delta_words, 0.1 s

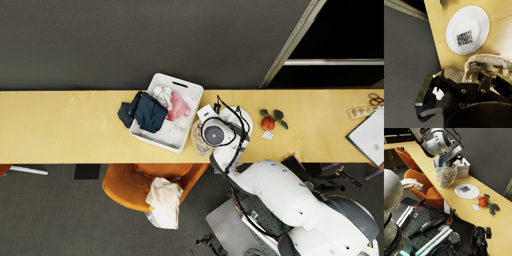R 103 978 361, 10 86 50, -21 51 -83, 88. Camera 1182, -1 95 30, 100 1 0

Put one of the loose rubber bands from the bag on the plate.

R left 2 up 26 near 7 tipaway 1 ccw 1 tipright 1
